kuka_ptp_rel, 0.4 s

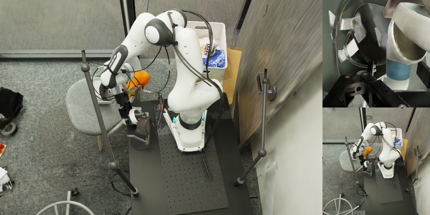R joints 16 37 38 -138 11 125 -35, 323 -53 160, -22 76 -61, 23 65 72, 69. Camera 211 587 1629, -4 -43 -90, -100 10 0

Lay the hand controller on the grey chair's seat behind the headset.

PTP_REL {A1 -0.10, A2 0.20, A3 0.06, A4 0.05, A5 -0.17, A6 0.09, A7 0.11}
GRIP(69.8)
